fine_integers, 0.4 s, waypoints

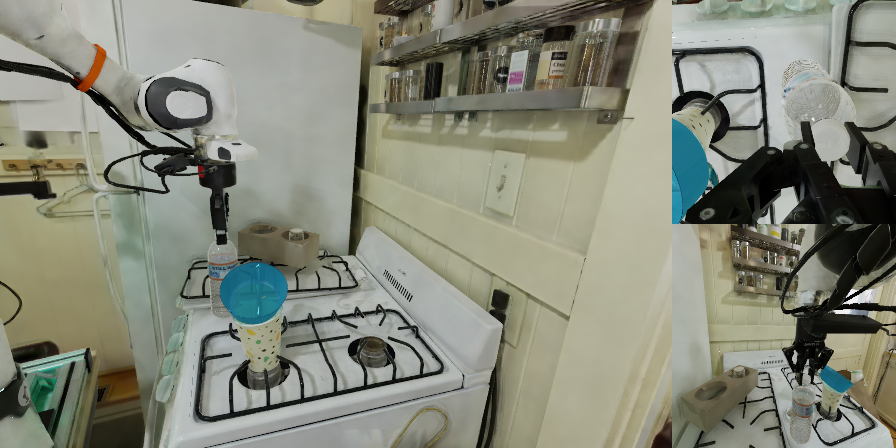R 367 197 223, 0 0 -100, 23 97 0, 28. Camera 254 -528 482, 46 84 -30, 88 -46 5
36730,19671,22279,3641,31194,65,2782

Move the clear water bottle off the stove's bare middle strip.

43829,18056,26925,3538,31170,0,17
